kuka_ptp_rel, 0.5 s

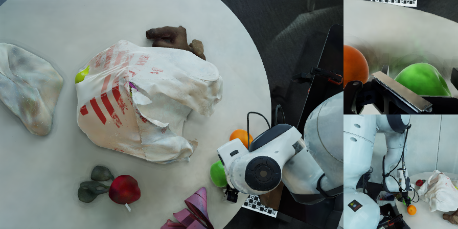R joints 34 30 3 -146 -25 176 54, 314 287 24, 1 1 -100, -13 99 1, 88. Camera 472 361 1045, 7 -16 -98, -91 -41 0

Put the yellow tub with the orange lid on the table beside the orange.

PTP_REL {A1 -2.91, A2 -4.09, A3 3.10, A4 -1.57, A5 0.86, A6 -2.83, A7 -0.98}
GRIP(88.4)
